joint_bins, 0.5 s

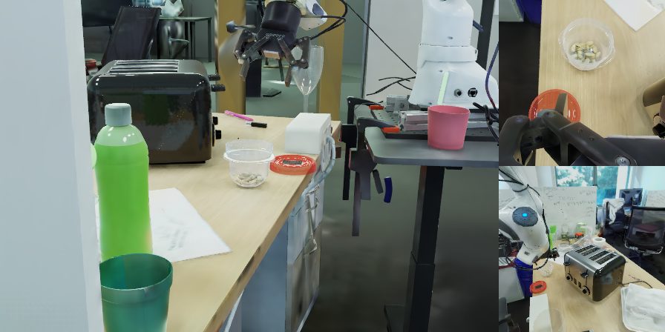R joints 25 8 9 -145 98 162 42, 413 288 170, 22 55 -81, 96 -26 8, 89. Camera 355 1415 344, 7 -95 -29, -100 -8 0

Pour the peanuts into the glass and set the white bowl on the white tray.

137 151 126 152 180 132 108 255
